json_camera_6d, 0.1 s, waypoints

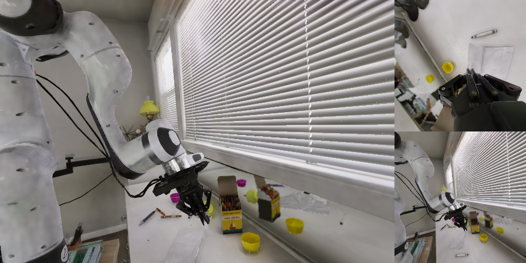R 25 279 610, 46 89 -3, -86 46 22, 9. Camera 420, -8 -100 -6
{"arm": {"position": [0.025, 0.279, 0.610], "rotation": [-0.208, 0.072, -0.975, -0.862, 0.458, 0.218], "gripper": 0.009}}

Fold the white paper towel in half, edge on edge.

{"arm": {"position": [0.025, 0.272, 0.608], "rotation": [-0.218, 0.069, -0.974, -0.850, 0.476, 0.224], "gripper": 0.000}}
